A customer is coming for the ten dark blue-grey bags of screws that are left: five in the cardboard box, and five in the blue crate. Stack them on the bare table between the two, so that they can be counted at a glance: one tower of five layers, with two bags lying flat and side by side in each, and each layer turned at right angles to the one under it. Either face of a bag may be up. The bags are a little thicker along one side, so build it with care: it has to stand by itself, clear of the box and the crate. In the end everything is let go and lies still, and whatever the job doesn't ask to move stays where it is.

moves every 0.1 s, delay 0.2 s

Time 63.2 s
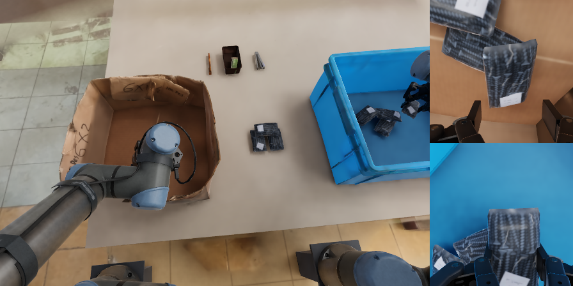C567 R684688363499600499579500438043 L433695301454589501517511402065

hold
R489492503500496500490
R460470509501486500490
R420440513501472501490
R384415508502459502490
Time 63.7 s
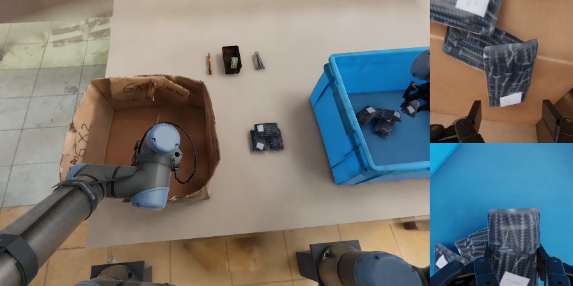C567 R681686364499600499581500441043 L433695301454589501518511402065

R417440502501471502490
R408435490502467502490
R396429473501461502490
R408436476501465502490
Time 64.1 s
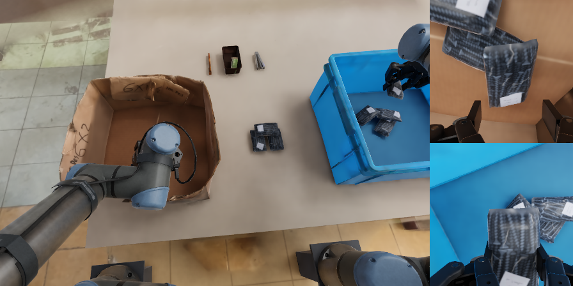C567 R648662366497600500597503477043 L433695301454589502518511402065

R422444465501468502490
R428448456501467502490
R417438444502461502490
R452463460501475501490
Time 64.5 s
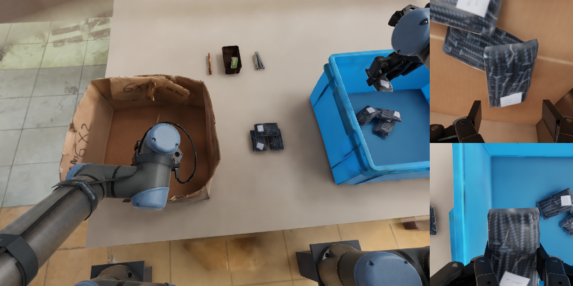C567 R616639355495600500598505521043 L433695301454589502518511402065

R480485481500489500490
R495498495
hold
hold
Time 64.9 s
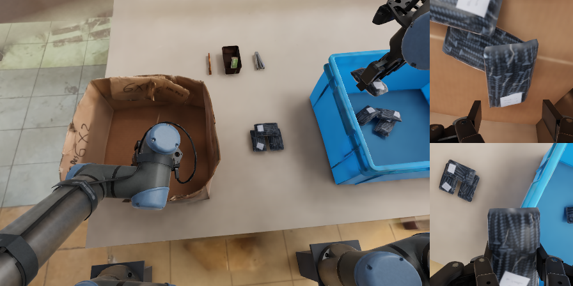C567 R599625342493600500587506548043 L433695301454589502518511402065

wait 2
R497506502500498500490
R486520507500492501490
R470539512501483501490
R454559513502474502490
R444573509503467502490
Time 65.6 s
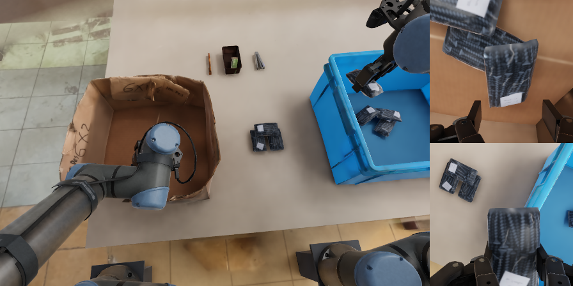C567 R596630343493600499584506554043 L433695301454589502518511402065

R438583502504462502490
R436587493504459502490
R438587483504459502490
R444582474503460502490
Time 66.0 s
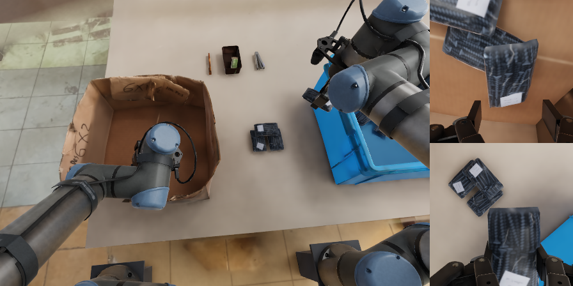C567 R576656345491600500555505584043 L433695301454589502518511402065

R454572468503464502490
R464559468503469502490
R475544472503476502490
R485527482502484501490
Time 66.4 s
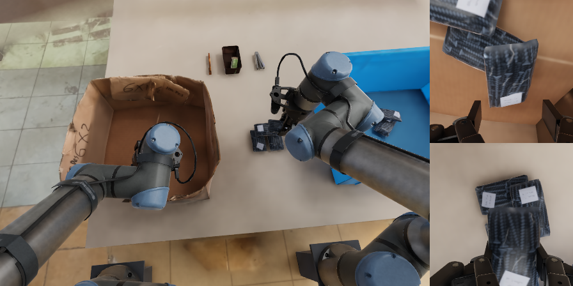C567 R557685336488599499509502600043 L433695301454589502518511402065

R494512492501493500490
R499503498
hold
hold
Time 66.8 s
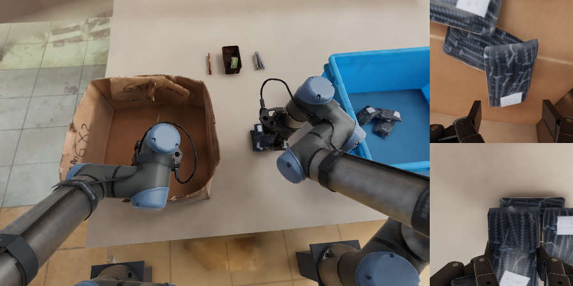C567 R552694329487599499490499600043 L433695301454589502518511402065

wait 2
L504501502500501492500
L508501503500502484500
L510501503500503478500
L510500502500503477500
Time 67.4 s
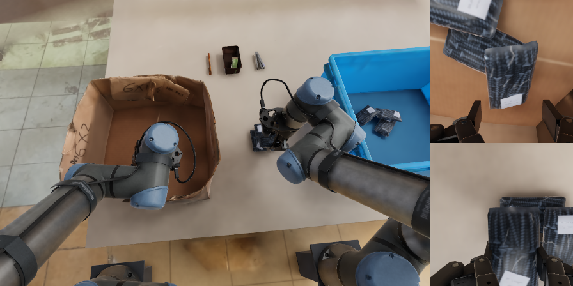C567 R552694329488599499490499600043 L434695302459591502518510402065

R500501501 L510501501500503477500
R500501502 L510500502500502478500
R500507502 L506507501499501486500
R500512502 L502512500499500494500
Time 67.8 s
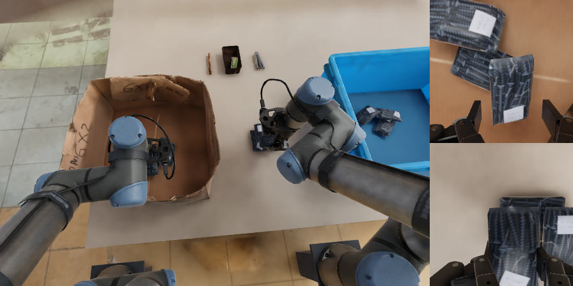C567 R552694329487599499490499600043 L437695303483598503516506402065

R500517501 L499517500
R501516500 L499516499
R500515499 L499515500
R500510499 L499510499
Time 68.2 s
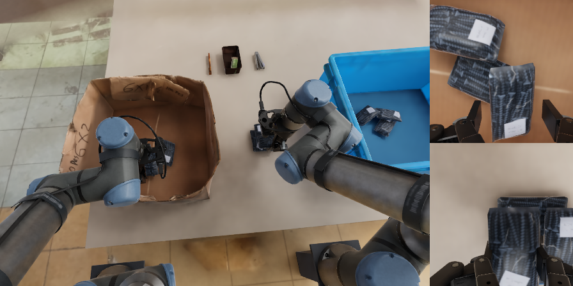C567 R552698330487599500490499600043 L439698304495600503516504401065

R500507500 L499507499
R500506500 L500505499
R500505500 L500503499500500500488
R501503499 L500500499500500500488
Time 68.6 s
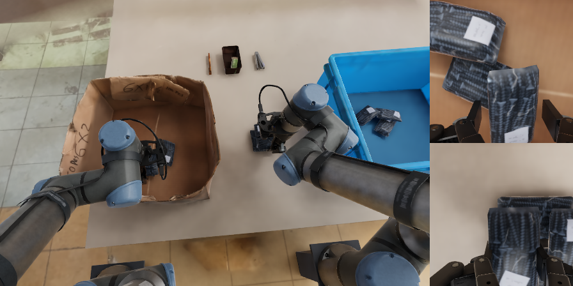C567 R552702330487599500490499600043 L438703304495600503516504401065

R501501500500500500514 L500497499500500500460
R500501500500500500508 L500497499500500500460
R500500500500500500508 L500497500500500500460
L500499500500500500460
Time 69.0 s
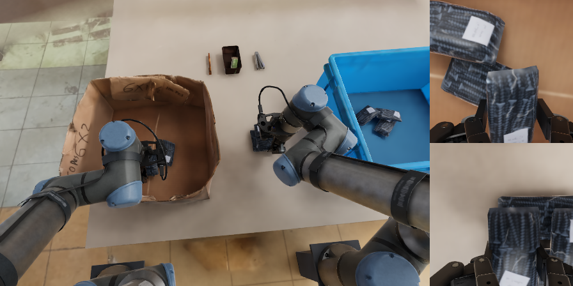C567 R552703330487599499490499600043 L438703303495600503516504401053

R500494500 L500494500500500500460
R500488500 L500488500500500500460
R499483501 L500483500
R499483500 L500483500
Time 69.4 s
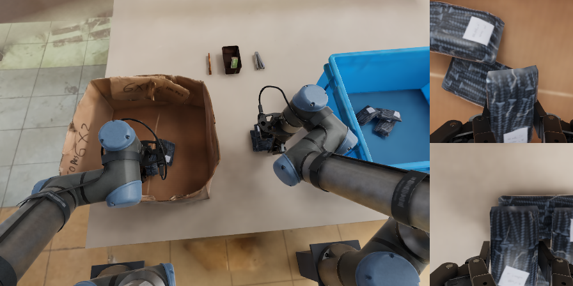C567 R552702330488599499490500600051 L438701303495600503516504401042

R499488501 L500489500
R500489500501500500514 L500491500
R500490501500500500514 L500491499
R499491501500500500514 L500492500
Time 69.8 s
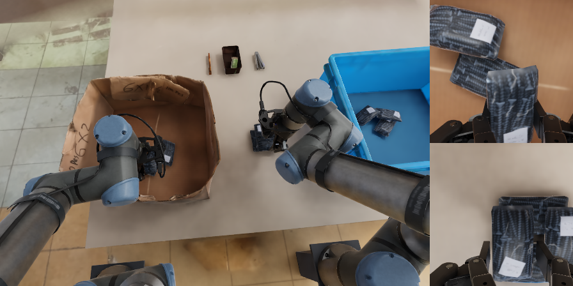C567 R552697330488599499490499600051 L438696304495600503516504401042

R499496501 L500496500
hold
hold
hold
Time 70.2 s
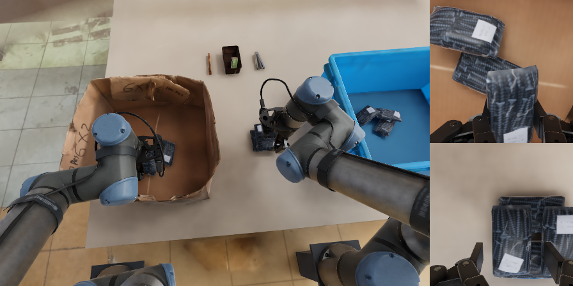C567 R552695330488599499490500600065 L438694303495600503516504401042

R502496504
R507488513
R517475526501499499500
R528461538
R541447546501498499500
R553436549
R565427546500498499500
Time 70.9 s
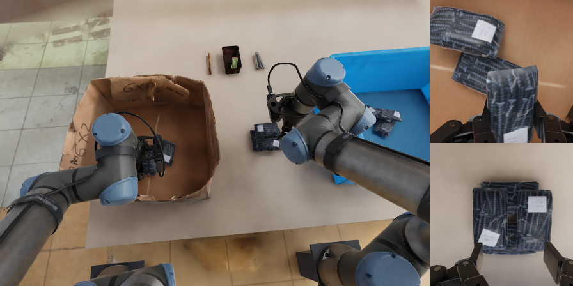C567 R557687338489599500489499599065 L438694303495600503516504401042

R575420538500498499500
R582416528500497499500
R585416516500497499500
R582420505
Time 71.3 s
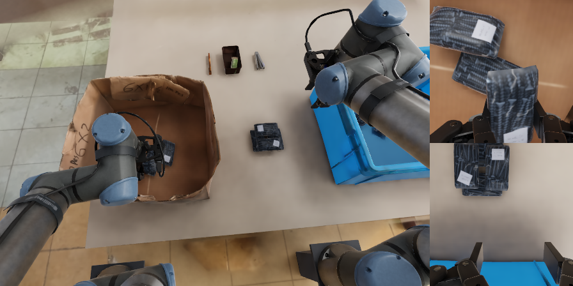C567 R583658356490599500487499599065 L438694303495600503516504401042

R575427495499498499500
R563438489
R548453487
R529471490
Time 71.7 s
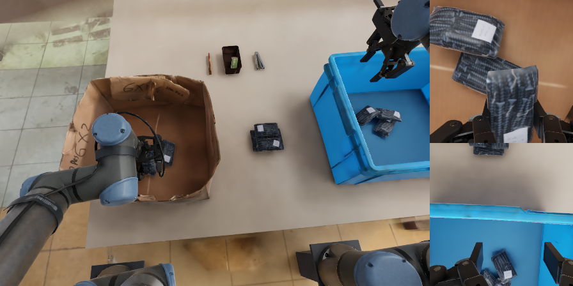C567 R611629358491600499484500599065 L438694303495600503516504401042

R513487495
R503496499
hold
hold
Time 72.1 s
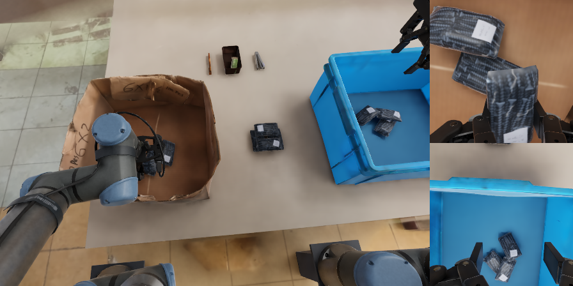C567 R622620355491600498484500599065 L438694303495600503516504401042

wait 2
R507516508499497498500
R524559525496491493500
R546616540492483487500
R537594529493486490500
R544610521491483489500
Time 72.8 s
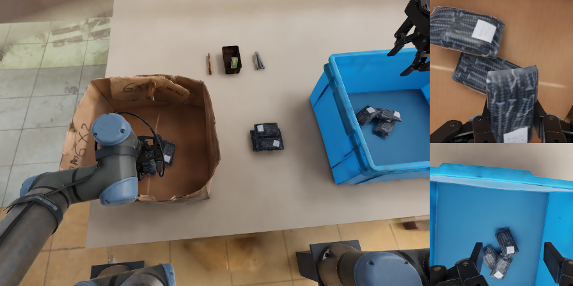C567 R627632361497600495477504597065 L438694303495600503516504401042

R551624511489481488500
R545610506490484490500
R536586495491487492500
R524558493494491495500
